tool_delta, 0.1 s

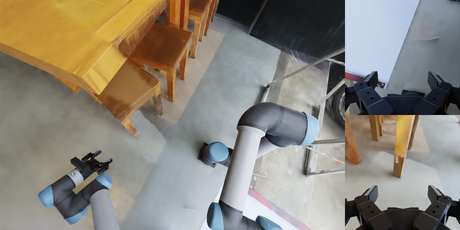R -390 827 85, 45 61 65, 87 -13 -48, 85. L 249 793 -251, -1 99 16, -97 -5 24, 85. Camera 1071, 0 92 38, 100 0 0

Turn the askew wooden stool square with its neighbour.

R519477538492512510500 L490428508494496470500
